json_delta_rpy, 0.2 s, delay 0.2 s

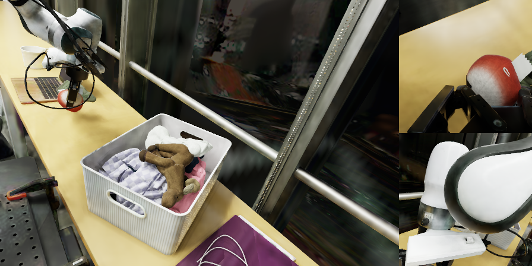R 476 515 100, -18 16 -97, 29 95 10, 58. Camera 302 -410 540, 61 63 -48, 78 -59 22

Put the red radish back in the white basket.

{"arm": {"position": {"x": 10.2, "y": -31.8, "z": 29.6}, "grip": 0.19}}
